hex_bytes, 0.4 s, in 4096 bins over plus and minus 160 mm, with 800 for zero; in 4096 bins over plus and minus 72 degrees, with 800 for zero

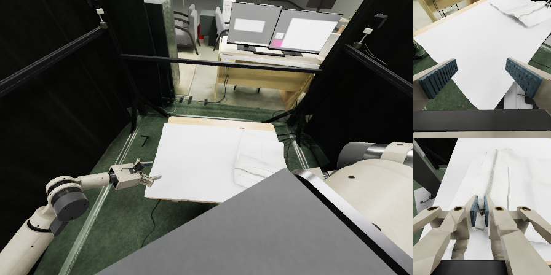R 424 704 277, -78 62 10, 12 0 99, 10. L -204 612 285, 56 67 49, 66 0 -75, 75. Base. Head -27 52. Camera 743, 4 78 62, 100 -5 0

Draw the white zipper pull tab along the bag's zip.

70E7D87298027FE7FBFFF800800800800800800009800800800800800
